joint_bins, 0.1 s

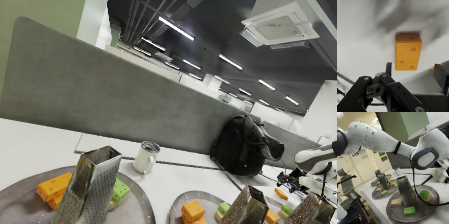R joints -42 64 0 -71 5 157 -7, 625 -552 55, 30 -23 -93, 63 78 2, 66. Camera 312 513 346, 88 -45 -16, -37 -86 36

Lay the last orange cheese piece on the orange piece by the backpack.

128 128 128 129 128 127 128 187
